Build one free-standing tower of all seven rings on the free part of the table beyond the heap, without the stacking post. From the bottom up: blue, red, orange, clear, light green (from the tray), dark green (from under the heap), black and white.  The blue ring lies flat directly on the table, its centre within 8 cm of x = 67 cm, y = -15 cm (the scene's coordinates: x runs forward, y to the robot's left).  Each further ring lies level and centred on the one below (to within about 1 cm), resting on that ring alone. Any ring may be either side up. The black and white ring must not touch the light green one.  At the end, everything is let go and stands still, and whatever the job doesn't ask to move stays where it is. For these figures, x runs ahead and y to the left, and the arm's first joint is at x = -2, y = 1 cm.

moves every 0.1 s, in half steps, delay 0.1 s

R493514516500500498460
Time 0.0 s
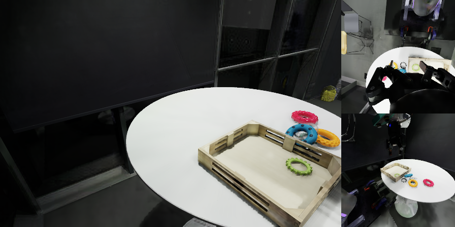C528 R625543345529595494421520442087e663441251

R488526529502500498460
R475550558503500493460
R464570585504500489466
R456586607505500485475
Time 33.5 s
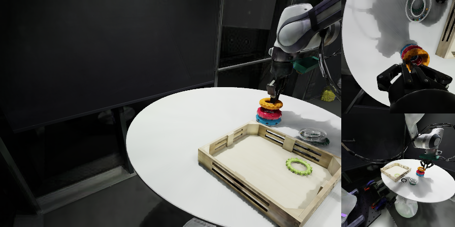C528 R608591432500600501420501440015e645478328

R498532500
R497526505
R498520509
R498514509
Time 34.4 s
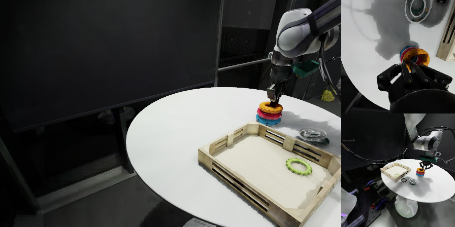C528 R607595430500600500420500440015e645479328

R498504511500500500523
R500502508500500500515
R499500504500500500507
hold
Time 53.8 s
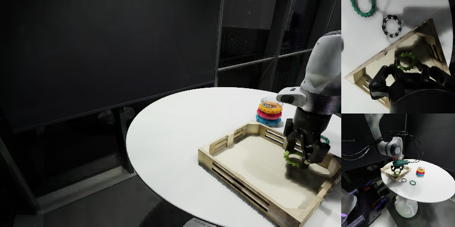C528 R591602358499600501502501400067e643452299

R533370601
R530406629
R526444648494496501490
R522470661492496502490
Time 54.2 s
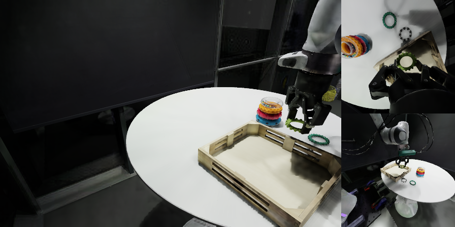C528 R594582373501600504502504400067e647448292

R520486669492496502490
R519492674492496502490
R518492678492494502490
R516490680492494502490
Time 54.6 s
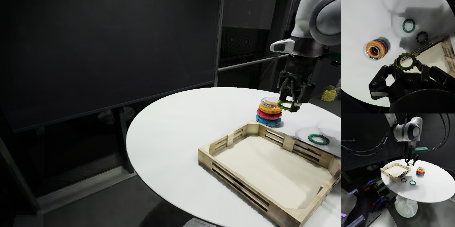C528 R598578396500600504501504400067e648453303

R517494672492494500490
R515500664494494499490
R510522620494494501490
R504542579494494501490
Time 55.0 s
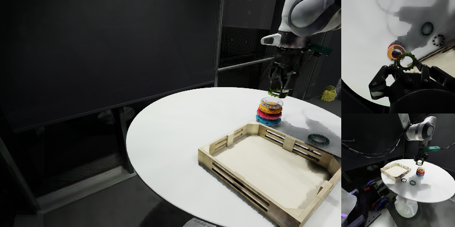C528 R600577419500600503501503400067e647464316

R502538542494494501490
R502522520494494499490
R505502513496494499490
R504488509496494499490
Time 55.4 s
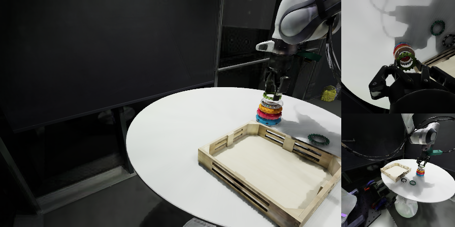C528 R600583426499600502501502400067e646471323

R505486505496494499490
R507488503496494499490
R505492503496494501490
R502498502
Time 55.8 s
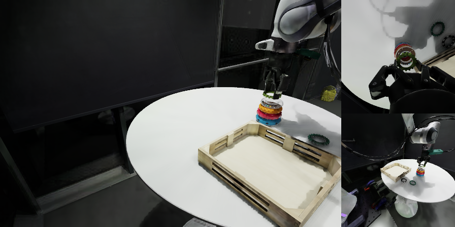C528 R600582427500600502502502400067e646472323

hold
hold
hold
hold
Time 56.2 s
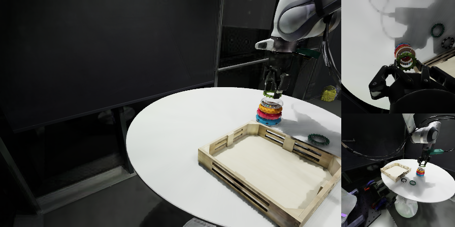C528 R601582427500600501504501400067e646473324

hold
hold
hold
hold
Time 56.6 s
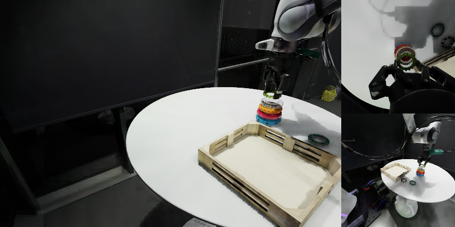C528 R601582427499600500504500400067e646473324

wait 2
R501512496
R503524493498500498490
R502530491
R503532493
R503524495
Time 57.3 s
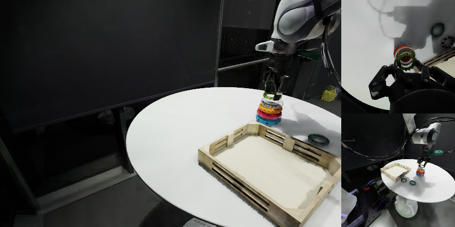C528 R601584426499600499504499400067e646473324

R502516500
R502508502
R502506502
R502504502
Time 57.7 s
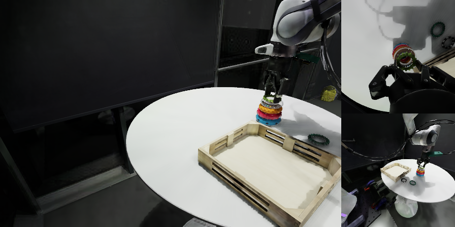C528 R601586426500600498504498400067e646474325

R502504502
R502504502504502499514
R502504502504502499514
R502504500502500500514
R502502498502500500508
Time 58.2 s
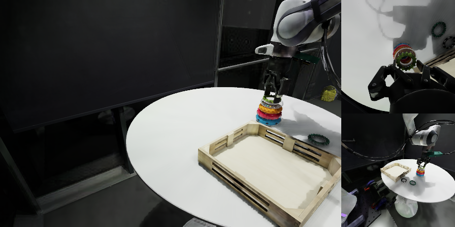C528 R601586426499600499504499400076e646474325

hold
hold
hold
R502496500
